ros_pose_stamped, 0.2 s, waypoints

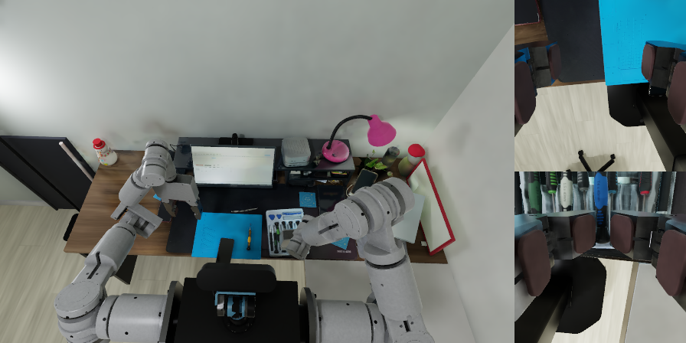R 368 -201 38, 17 2 -98, 7 -100 0, 18. L 440 270 207, 0 0 -100, -13 -99 0, 97. Camera -104 -39 1334, 57 1 -82, 3 -100 1
right_pose: {position: {x: 0.3681, y: -0.2012, z: 0.0383}, orientation: {x: -0.996, y: -0.035, z: -0.087, w: 0.005}}
right_gripper: {position: 0.0181}
left_pose: {position: {x: 0.4396, y: 0.2703, z: 0.2070}, orientation: {x: 0.998, y: -0.066, z: -0.001, w: 0.001}}
left_gripper: {position: 0.0973}

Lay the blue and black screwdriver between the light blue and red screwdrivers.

right_pose: {position: {x: 0.3697, y: -0.2061, z: 0.0489}, orientation: {x: -0.995, y: -0.034, z: -0.088, w: 0.008}}
right_gripper: {position: 0.0177}
left_pose: {position: {x: 0.4394, y: 0.2705, z: 0.2068}, orientation: {x: 0.998, y: -0.066, z: -0.001, w: 0.000}}
left_gripper: {position: 0.0943}
